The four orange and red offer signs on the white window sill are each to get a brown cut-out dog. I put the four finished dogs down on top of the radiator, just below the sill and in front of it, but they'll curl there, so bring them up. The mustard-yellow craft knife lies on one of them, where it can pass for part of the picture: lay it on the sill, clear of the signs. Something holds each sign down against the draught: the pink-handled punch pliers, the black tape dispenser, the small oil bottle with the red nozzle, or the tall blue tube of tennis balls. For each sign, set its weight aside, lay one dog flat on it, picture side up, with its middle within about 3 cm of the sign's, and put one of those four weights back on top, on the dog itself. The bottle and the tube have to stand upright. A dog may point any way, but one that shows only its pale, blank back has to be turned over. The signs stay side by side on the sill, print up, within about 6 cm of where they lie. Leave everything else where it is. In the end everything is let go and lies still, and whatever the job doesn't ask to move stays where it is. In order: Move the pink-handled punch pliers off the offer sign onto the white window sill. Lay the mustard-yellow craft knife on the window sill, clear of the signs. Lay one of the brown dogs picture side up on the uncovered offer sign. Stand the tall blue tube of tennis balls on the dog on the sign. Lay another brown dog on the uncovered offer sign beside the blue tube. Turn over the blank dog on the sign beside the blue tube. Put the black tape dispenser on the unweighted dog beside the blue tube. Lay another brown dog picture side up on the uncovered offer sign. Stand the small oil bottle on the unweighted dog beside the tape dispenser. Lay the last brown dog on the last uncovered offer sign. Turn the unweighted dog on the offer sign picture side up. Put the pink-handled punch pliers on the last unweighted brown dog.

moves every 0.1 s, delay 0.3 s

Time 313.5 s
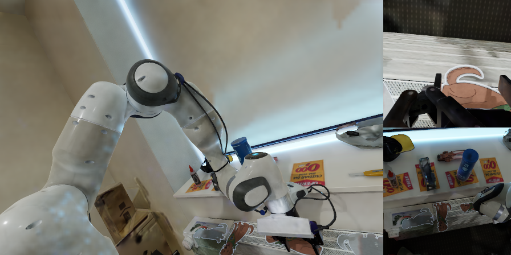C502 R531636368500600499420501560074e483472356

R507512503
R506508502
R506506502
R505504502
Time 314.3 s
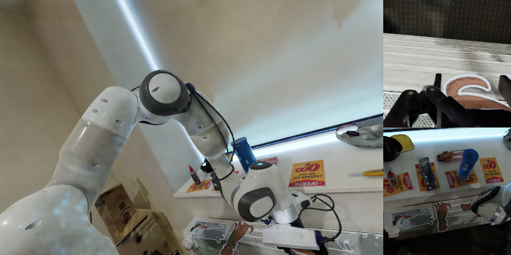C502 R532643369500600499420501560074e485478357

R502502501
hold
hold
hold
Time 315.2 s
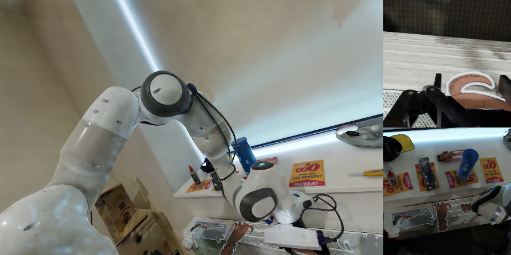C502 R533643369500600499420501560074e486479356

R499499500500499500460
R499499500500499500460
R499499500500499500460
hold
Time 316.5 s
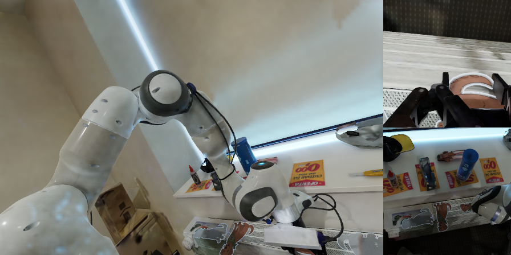C502 R533642369500600499419501559057e485476355

R494404487500477501490
R493406487500477501490
R496410491500475501490
R499414495500474501490
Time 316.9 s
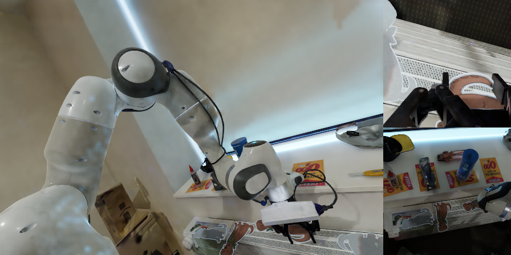C502 R535621368501600500409501542057e477461350

R511420503500472500490
R520426509500470500490
R536441519500469500490
R550455527500469500490
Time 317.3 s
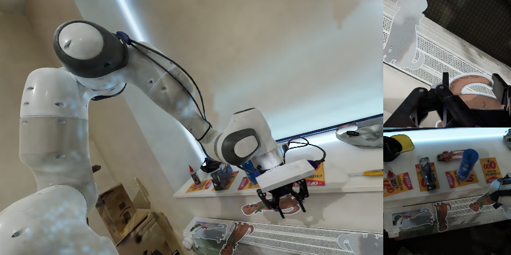C502 R537596366500600500401500516057e464446343

R561475534500472500490
R567491539501474501490
R571506542501475502490
R573515545501476502490
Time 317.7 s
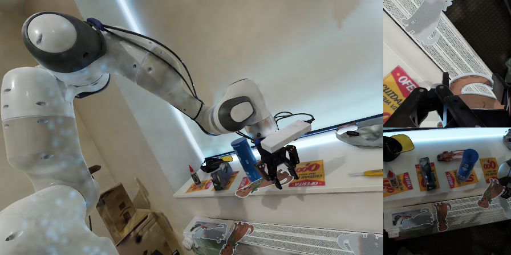C502 R547577371501600499401501484057e458441341

R574519547501476502490
R574520549501476501490
R572521552501476501490
R570522554500476501490
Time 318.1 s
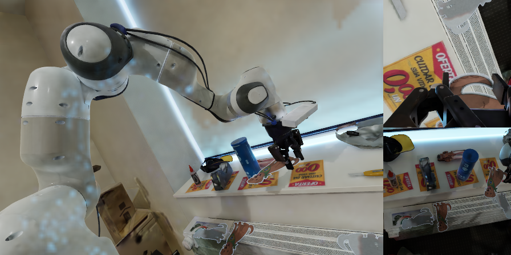C502 R565574382501600499409501458057e469450344

R564527553500478501490
R559531551500480501490
R544538539501486500490
R530542528501491500490
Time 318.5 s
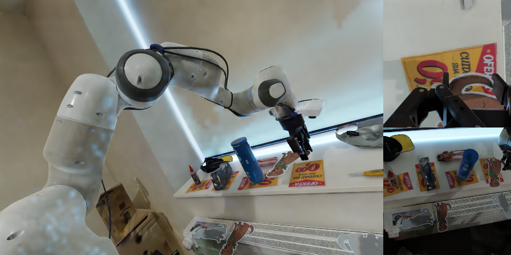C502 R584579395500600499423500436057e482468349

R518537517501495499490
R510527511
R505516509
R503509510
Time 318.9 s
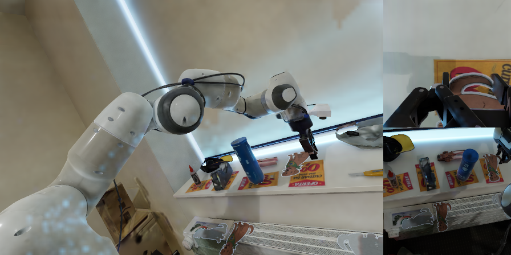C502 R595589404499600499433499426057e490490355

R501508511
R501510511
R500512511
R501514511
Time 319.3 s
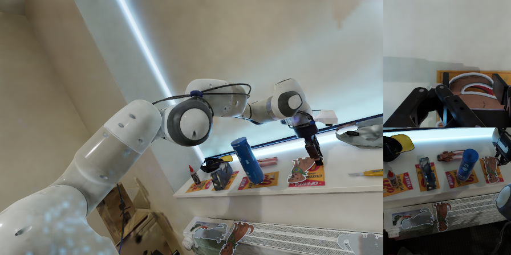C502 R597595404499600499433499426057e492498356

R501511510
R502508510
R502505510
R502503511
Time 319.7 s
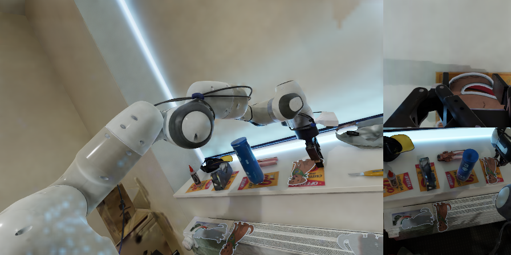C502 R596597404499600499433499426057e492499357

R502502511
R501502511
R501503509
R501503506
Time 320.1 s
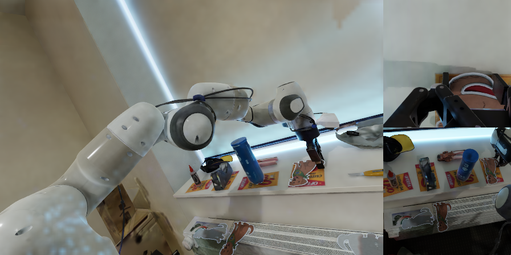C502 R597598404499600499433499426057e492500357

R501502502
hold
hold
hold
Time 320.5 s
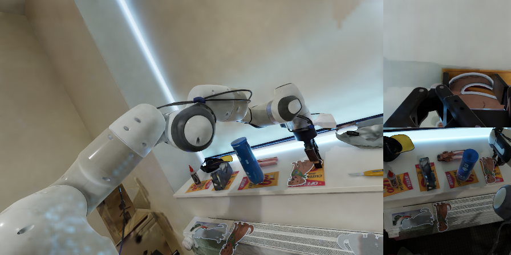C502 R597599407500600500434500425057e492502358

hold
hold
hold
R499501500501501501530
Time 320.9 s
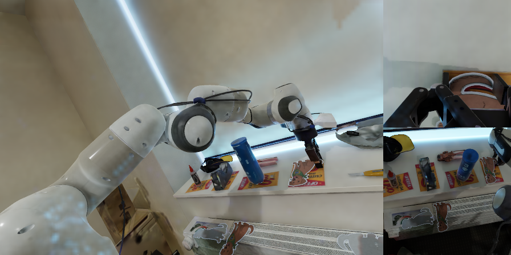C502 R597599407501600499434500425057e492502358

R499500501501501501530
R499500501501501501530
R499500501501500501524
R499499501500500501510
R500498501
